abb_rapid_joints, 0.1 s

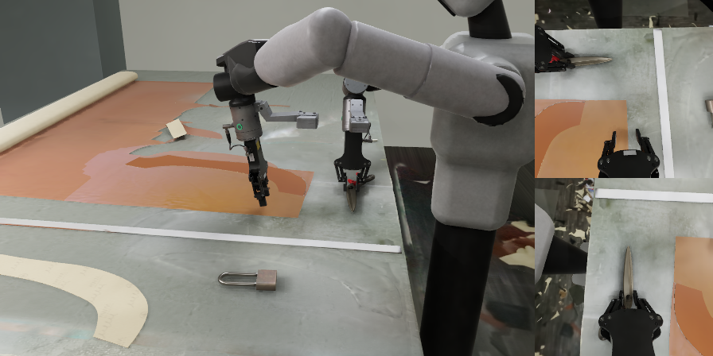R joints 64 55 -78 -126 22 50 59, 263 -51 19, -9 40 -91, 98 22 0, 23. L joints -110 23 128 -74 -24 -43 -72, 430 128 50, -20 -3 -98, -16 99 1, 47. Camera 81 1099 522, 31 -87 -39, -94 -33 -1
T_ROB_R: MoveAbsJ [64.5,55.1,-77.7,-125.7,22.3,49.8,58.7], vmax, fine, tool0;
T_ROB_R: g_MoveTo 22.6;
T_ROB_L: MoveAbsJ [-109.6,23.3,127.6,-74.4,-23.7,-42.9,-72.4], vmax, fine, tool0;
T_ROB_L: g_MoveTo 46.5;

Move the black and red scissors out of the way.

T_ROB_R: MoveAbsJ [64.5,55.2,-77.7,-125.8,22.3,49.8,58.5], vmax, fine, tool0;
T_ROB_R: g_MoveTo 0.0;
T_ROB_L: g_MoveTo 45.6;
